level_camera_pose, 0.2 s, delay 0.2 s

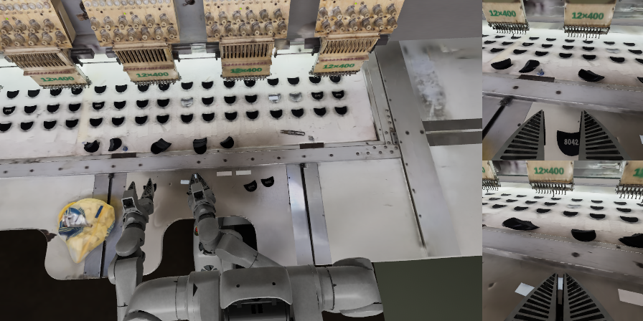R -184 1203 384, -26 53 81, 95 1 30, 7. L -387 1160 342, -16 57 80, 98 -1 20, 56. Camera 1214, 0 94 35, 100 0 0
R454801346474553581595501530007 L403790335484557580598499520056

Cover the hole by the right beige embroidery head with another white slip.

R454796345474553581595500530005 L403790335484557580598499520057
